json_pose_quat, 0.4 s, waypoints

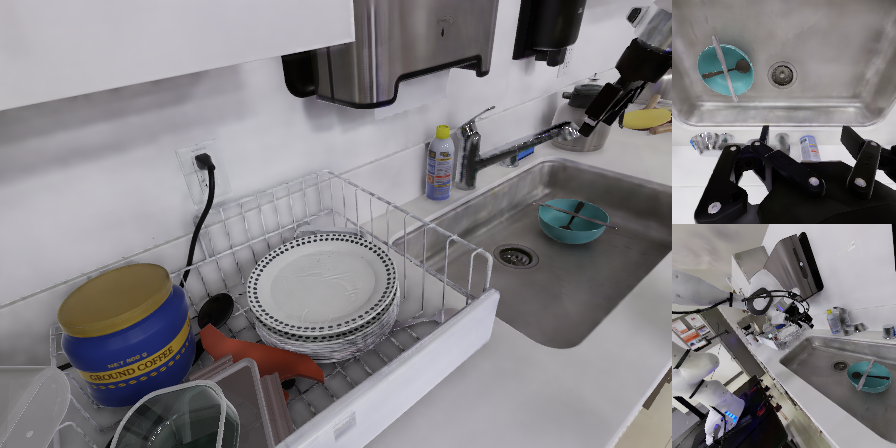R 580 -207 237, 34 1 -94, 2 100 1, 88. Camera 294 617 519, 70 -47 -54, -60 -80 -9
{"arm": {"position": [0.580, -0.207, 0.237], "rotation": [0.170, 0.012, 0.985, 0.005], "gripper": 0.088}}

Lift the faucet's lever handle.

{"arm": {"position": [0.579, -0.207, 0.238], "rotation": [0.169, 0.011, 0.985, 0.002]}}
